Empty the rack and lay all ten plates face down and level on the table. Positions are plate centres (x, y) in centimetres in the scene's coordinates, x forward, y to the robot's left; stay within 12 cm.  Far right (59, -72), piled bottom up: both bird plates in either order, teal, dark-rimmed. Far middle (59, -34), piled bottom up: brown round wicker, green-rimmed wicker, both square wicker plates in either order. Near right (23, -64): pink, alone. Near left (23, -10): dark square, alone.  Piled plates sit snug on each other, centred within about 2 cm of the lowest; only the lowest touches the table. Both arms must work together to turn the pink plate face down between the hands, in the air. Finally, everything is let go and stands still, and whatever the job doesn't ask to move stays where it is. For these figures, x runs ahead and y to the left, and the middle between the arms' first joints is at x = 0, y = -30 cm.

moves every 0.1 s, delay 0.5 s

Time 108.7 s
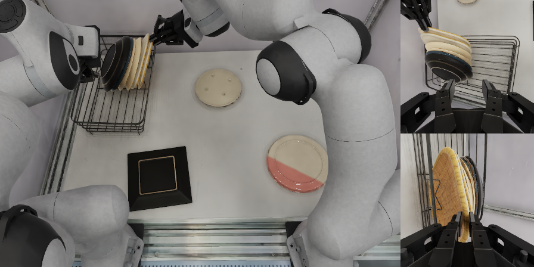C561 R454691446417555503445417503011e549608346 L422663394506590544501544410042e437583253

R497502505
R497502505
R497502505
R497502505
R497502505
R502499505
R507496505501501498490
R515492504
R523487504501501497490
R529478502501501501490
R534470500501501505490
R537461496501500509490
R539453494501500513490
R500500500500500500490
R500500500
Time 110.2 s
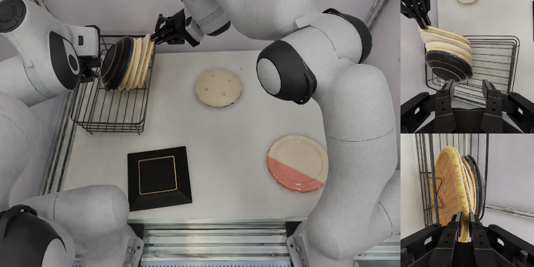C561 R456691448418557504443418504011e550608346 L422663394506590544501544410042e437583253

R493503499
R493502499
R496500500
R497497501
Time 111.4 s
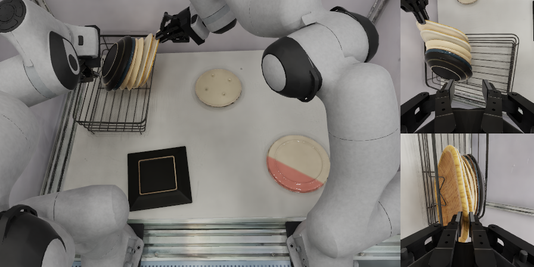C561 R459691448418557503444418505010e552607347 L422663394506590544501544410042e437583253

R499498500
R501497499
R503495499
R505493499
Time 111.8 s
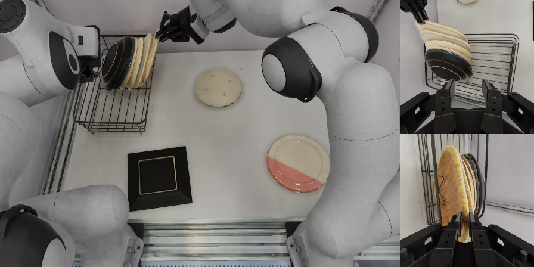C561 R459690449418557503444418504010e552607347 L422663394506590544501544410042e437583253

R507491499499499501490
R507490499
R509489498
R511488496
R511488496
R513486496499499503490
R515484496499499504490
R516484496499499504490
R517483495499499505490
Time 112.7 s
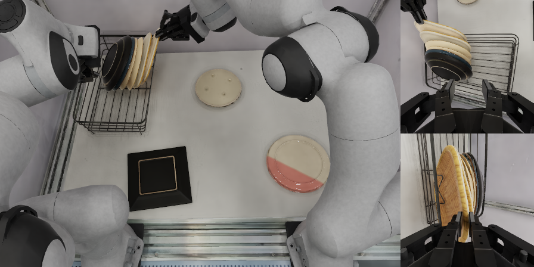C561 R459689449418556504444418504010e552607347 L422663394506590544501544410042e437583252

R518483495500499505490
R517485494500499505490
R516488492500499505490
R515490490500499505490
R514491489500499505490
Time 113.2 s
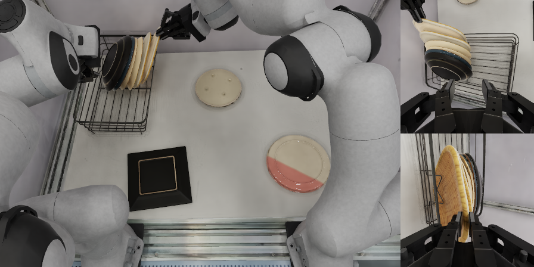C561 R460688449417555503445417505010e553607347 L422663394506590544501544410042e437583252

R514490489501498505490
R514489489501498505490
R514490489501498505490
R514490489501499505490
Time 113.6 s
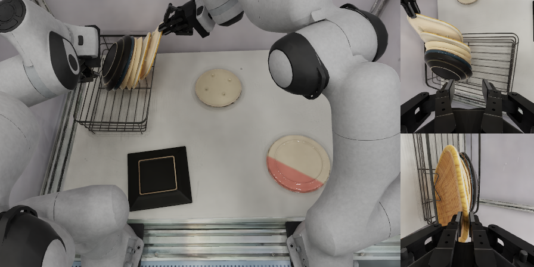C561 R463684451415553503447415505010e555606347 L422663394506590544501544410042e437583252

R514490489501499505490
R513491489501499505490
R513491489501498505490
R513492488501498505490
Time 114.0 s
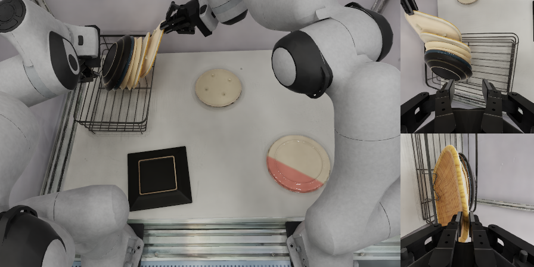C561 R464682451414551503449414505010e557604346 L422663394506590544501544410042e437583252

R512493487501498504490
R512493487501498504490
R512492486500498505490
R512492486500498505490
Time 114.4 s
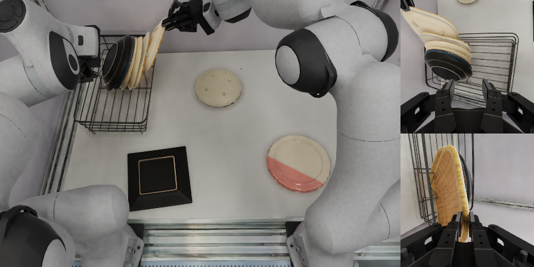C561 R466680451413549504452413505010e558603346 L422663394506590544501544410042e437583252

R512492486500498505490
R512492485500498505490
R510494485500498504490
R508497485500498503490
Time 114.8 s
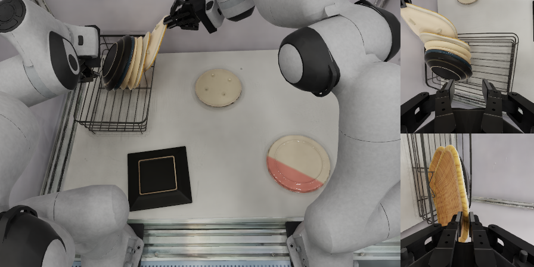C561 R468677452412547504453412505010e559602345 L422663394506590544501544410042e437583252

R506498485500498503490
R505500485500498503490
R505500486499498503490
R505500486499498503490
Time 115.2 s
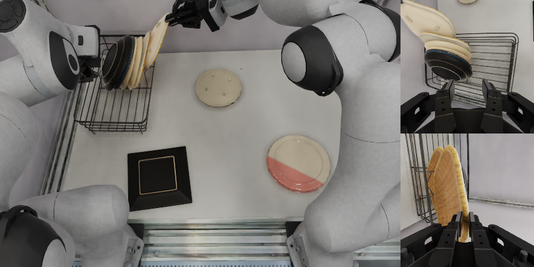C561 R469675452411545504455411504010e560602345 L422663394506590544501544410042e437583252

R505501487
R504501489
R502502493
R500502496
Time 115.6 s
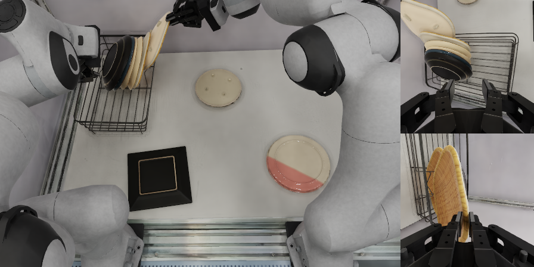C561 R470675451411545504455411504010e561601345 L422663394506590544501544410042e437583252

R499502499
R498502501
R499502502
R499501503
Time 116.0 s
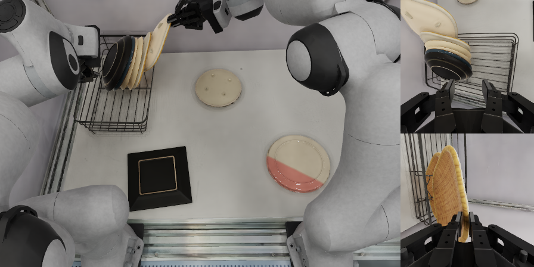C561 R471674449409542503458409504010e562600344 L422663394506590544501544410042e437583252

R499501503
R499501503
R499501503
R499501503
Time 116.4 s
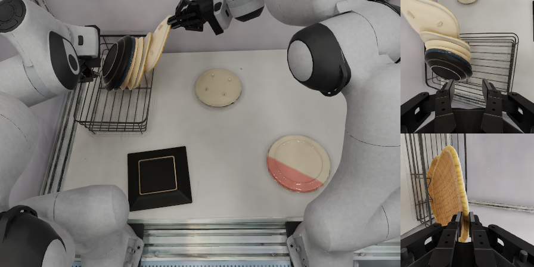C561 R471675447409542502458409504010e562599343 L422663394506590544501544410042e437583252

R499501503
R499501503
R499501503
R499501503
R499501503
R499501503
R499501502
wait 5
R503494500
R506489500
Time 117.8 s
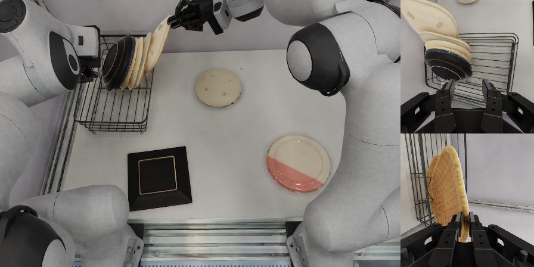C561 R471675448409542502458409504010e562599343 L422663394506590544501544410042e437583252

R512480499
R518471498
R527465496
R535461494
R547465491497501499490
R556471488497501499490
R565483483497502500490
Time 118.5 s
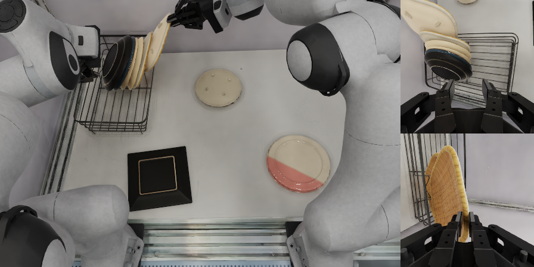C561 R471673449409542503458409503011e562599343 L422663394506590544501544410042e437583252

R570491479497503501490
R571506473499504504490
R570518468501506508490
R566530463502508513490
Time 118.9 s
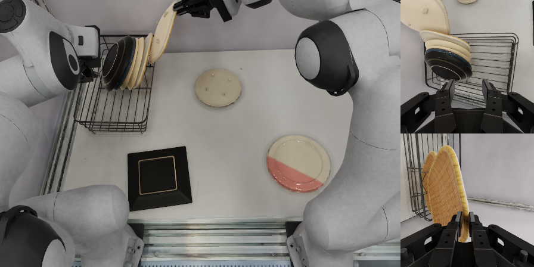C561 R479663451409541503459409500011e566596340 L422663394506590544501544410042e437583252

R562539459503509516490
R560544457503510517490
R558544457504511518490
R557542458504512518490
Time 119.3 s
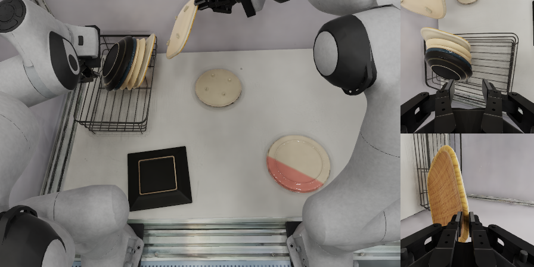C561 R496659449408539505461408501011e572591336 L422663394506590544501544410042e437583252

R556541460504512519490
R556541462504512520490
R555543465504511520490
R549543470504510518490
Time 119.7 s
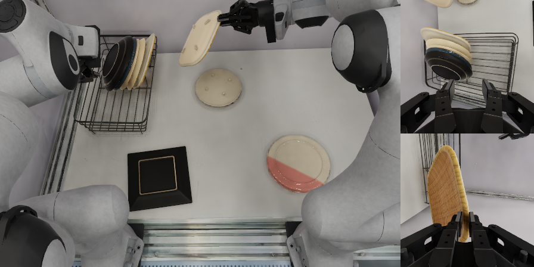C561 R516673440403521514479402498011e579589335 L422663394506590544501544410042e437583252

R543543474503510517490
R529539482502507512490
R517535487501505509490
R508526492500503505490
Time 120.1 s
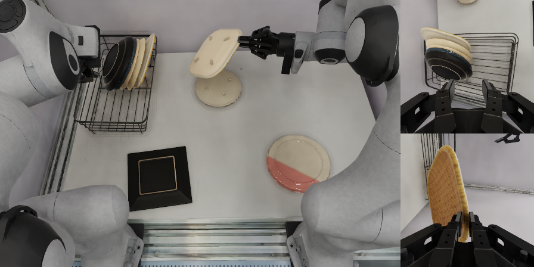C561 R529683432403505523494400495011e585591337 L422663394506590544501544410042e437583252

R503518496499502504490
R502509498499501503490
R502502497
R502499496
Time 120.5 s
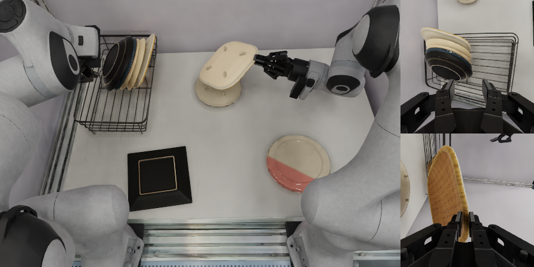C561 R542699425405489531508401490011e593600345 L422663394506590544501544410042e437583252

R502498495
R502499494
R502499494
R502500494
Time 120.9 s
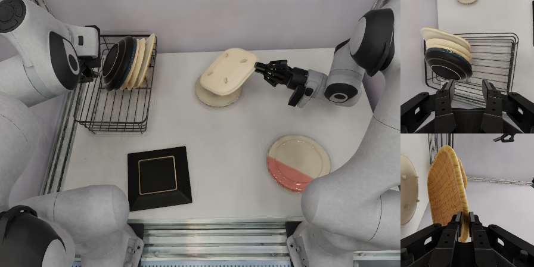C561 R542703425406488531509401491011e595605349 L422663394506590544501544410042e437583252

R502500495
R502500496
R502500497
R501499498
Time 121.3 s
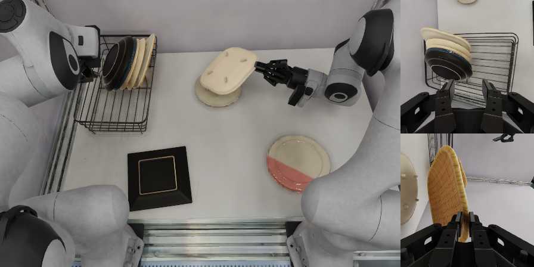C561 R542703425406487531510401490011e595605349 L422663394506590544501544410042e437583252

hold
hold
hold
hold
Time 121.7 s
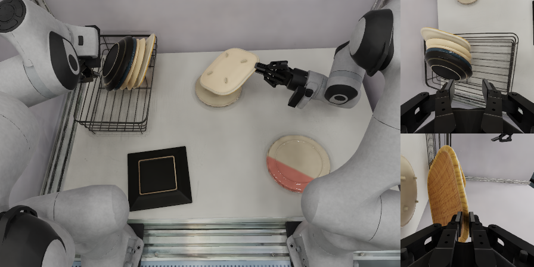C561 R542703424406486532511401491011e595605349 L422663394506590544501544410042e437583252

hold
hold
hold
hold
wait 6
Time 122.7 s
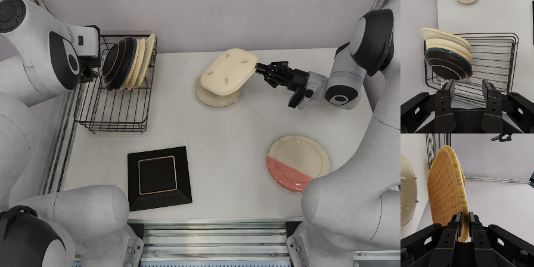C561 R543703424406486532511401491011e595605349 L422663394506590544501544410042e437583252

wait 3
R498505501500501499490
R496510501
R494515501500502498490
R492519502499503497490
R492520502499502498490
R492519502
R494518503
R495518504
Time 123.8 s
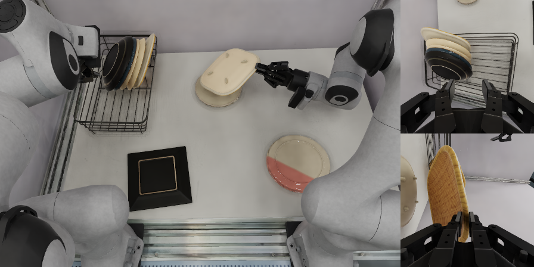C561 R543703423406486533511401491011e595605349 L422663394506590544501544410042e437583252

R496516505
R496514505
R497513505501500499514
R499512505501500498508
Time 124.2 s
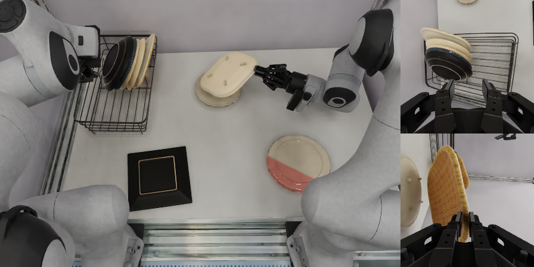C561 R542706423407488535509401492011e595605349 L422663394506590544501544410042e437583252

R501514505500500498517
R502516504500500497509
R504518503499500496516
R505521502499500496509
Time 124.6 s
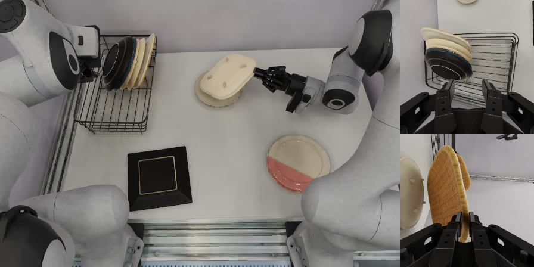C561 R542708422407488535509401492011e595606350 L422663393506590544501544410042e437583252

R506522502499499495515
R506524501499499495508
R505525500499499495516
R504526499499498495509
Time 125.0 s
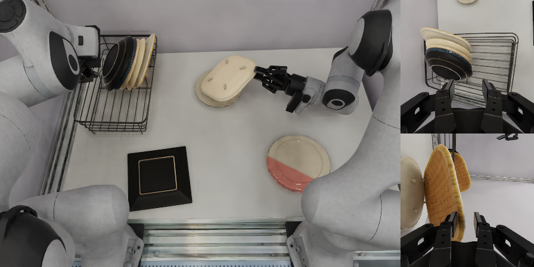C561 R542708422407489535509401492028e595606350 L422663393506590544501544410042e437583252

R503527499498498494516
R502528499498498494508
R501529499498497493512
R500530499498497492500
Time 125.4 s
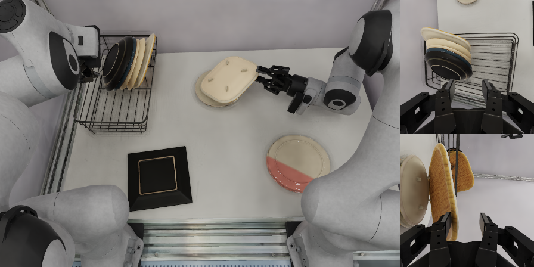C561 R543710422407492536506400493044e595606350 L422663394506590544501544410042e437583252

R495533499497497489500
R490535499496497486500
R484536500495496484500
R479535501495497483500
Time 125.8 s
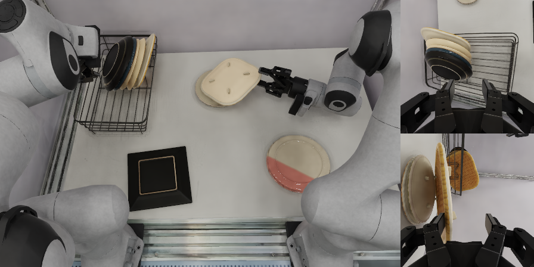C561 R544713422407495537503400494060e595607350 L422663394506590544501544410042e437583252

R478531503495498483500
R478527505495498483500
R482522505495499483500
R486518505494499483500
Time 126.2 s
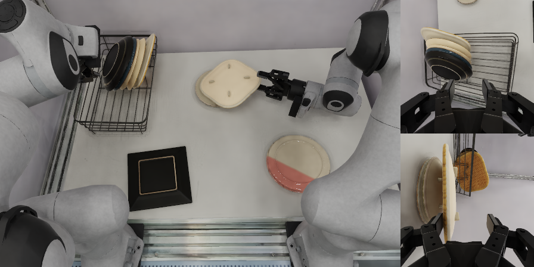C561 R543721422407506537493400498064e593607351 L422663394506590544501544410042e437583252

R495513503495500487500
R503508500495500491500
R512507497496501493500
R519508494496501494500
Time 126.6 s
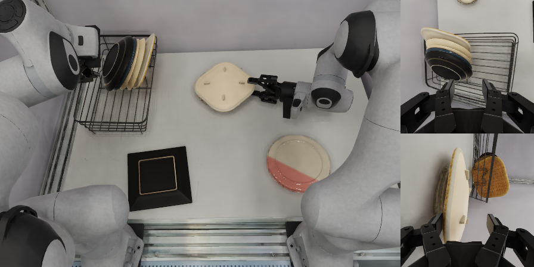C561 R537728422408520535480402501064e588606351 L422663394506590544501544410042e437583252

R520509493496500494500
R519508493496500494500
R513507494497499495500
R508507495497498496500
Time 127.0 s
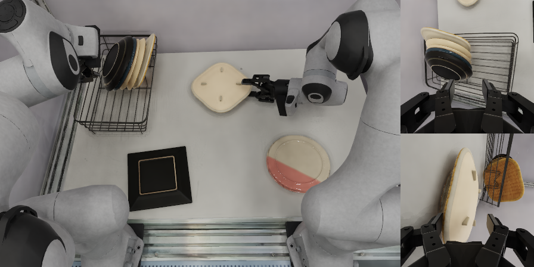C561 R535730423411531533469405504064e583603349 L422663394506590544501544410042e437583252

R504507495497498497500
R504507496497498497500
R504508496497498497500
R504508496497498497500
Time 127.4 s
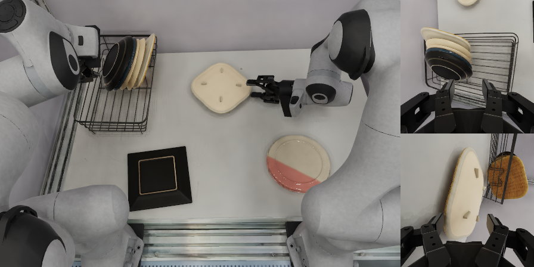C561 R539730422413534535466406506064e584602348 L422663394506590544501544410042e437583252

R503506498498498497500
R502504499
R500502501
R499501502
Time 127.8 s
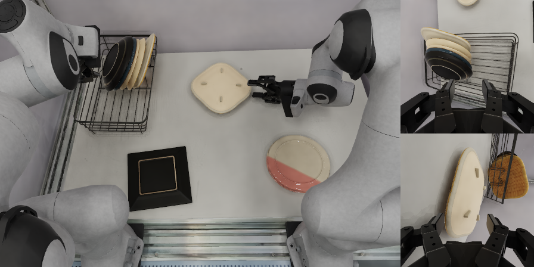C561 R540730421413534535465406506064e584601348 L422663394506590544501544410042e437583252

R499501502
R499501502
R499501502
R499501502
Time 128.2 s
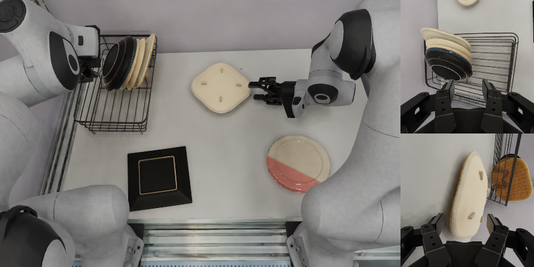C561 R541732420413537533463407507064e584601348 L422663394506590544501544410042e437583252

hold
hold
hold
hold
R501495499
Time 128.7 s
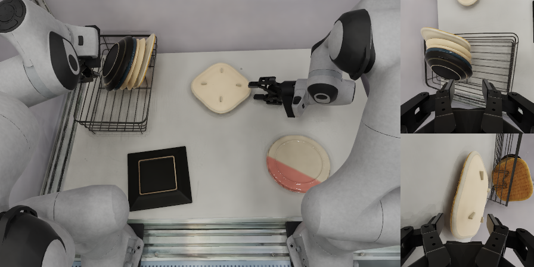C561 R541732420413538532463407507064e583601348 L422663394506590544501544410042e437583252

R502488499
R502469499
R503451499
R483439505499498499500
R463435510499496498500
R441441515498493497494
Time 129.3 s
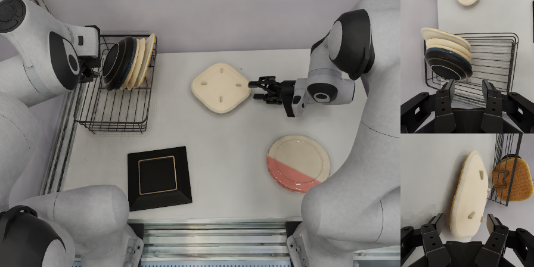C561 R541732421413538532463408507064e583601347 L422663394506590544501544410042e437583252

R425450519498491496494
R419458524498491496492
R420464529498491496500
R423467531498491496494
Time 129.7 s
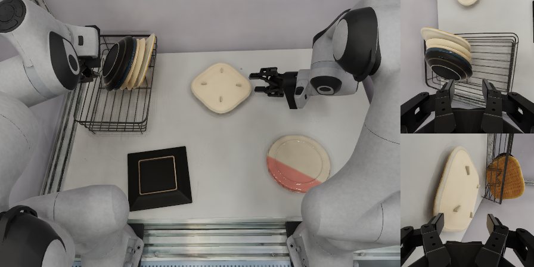C561 R540721424413538531463408508064e582596343 L422663394506590544501544410042e437583252

R425468534498492496500
R426470537498492497494
R425472538498492497500
R426476539497492497495
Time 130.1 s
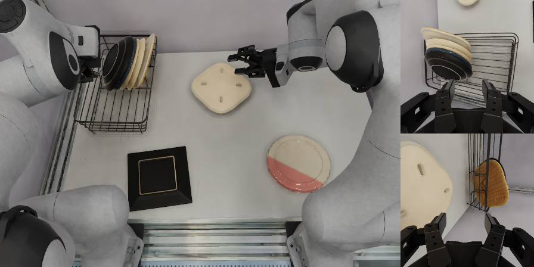C561 R519704430412542522458409506057e575590336 L422663394506590544501544410042e437583252

R428478539497492497500
R436489534498494498500
R444498529499496500500
R460509521
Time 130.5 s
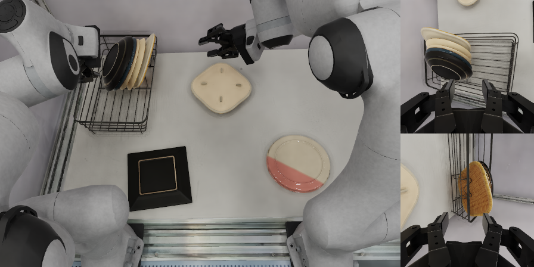C561 R492689439413547512453412504049e567592337 L422663394506590544501544410042e437583252

R473515515
R486514510
R494509508
R498504506
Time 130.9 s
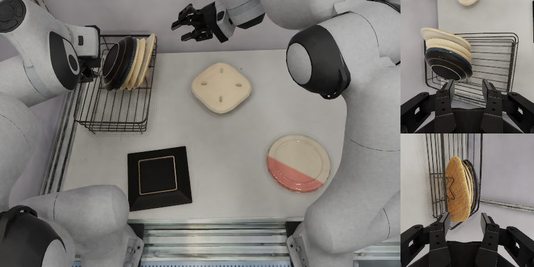C561 R474682446414551505449414502047e560598341 L422663394506590544501544410042e437583252

R499501505
R499501504
R499502503
R499503503
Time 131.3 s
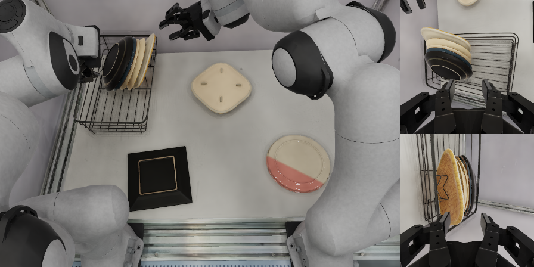C561 R466685449414551503449414502047e556603345 L422663394506590544501544410042e437583252

R499503502
R500502502
hold
hold
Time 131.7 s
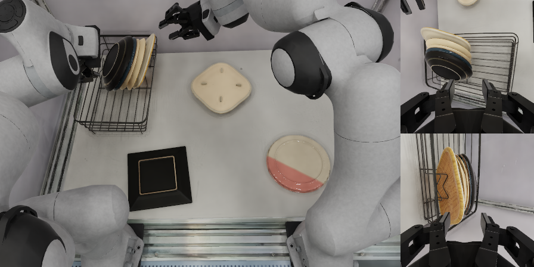C561 R465685450414551504449414502047e556604346 L422663394506590544501544410042e437583252

hold
R500498498
R500499498
hold
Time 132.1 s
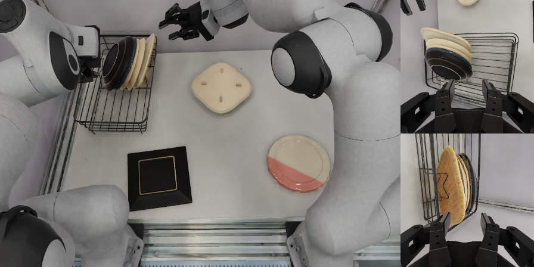C561 R465686450413550504450413502047e556605347 L422663394506590544501544410042e437583252

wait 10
R496502498
R491505497
R483509496
R476514496
R473518498
R472520501
R473519506
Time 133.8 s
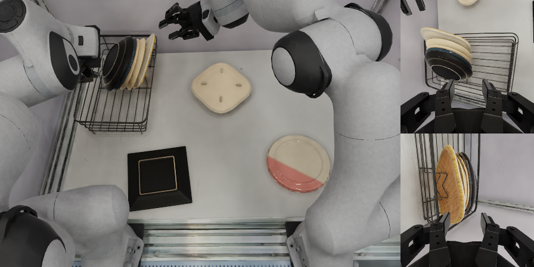C561 R465685450413550503450413502047e556605347 L422663394506590544501544410042e437583252

R474516509
R477514512
R479512512
R483510512
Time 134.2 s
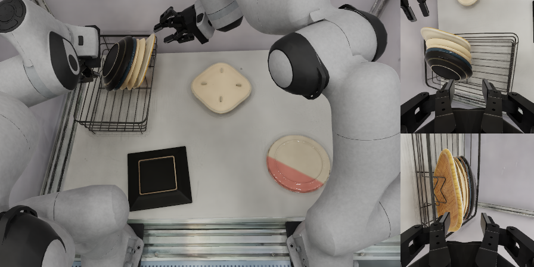C561 R459688447414551502449414502047e554607347 L422663394506590544501544410042e437583252

R485508511
R488506510
R490504509
R492503509
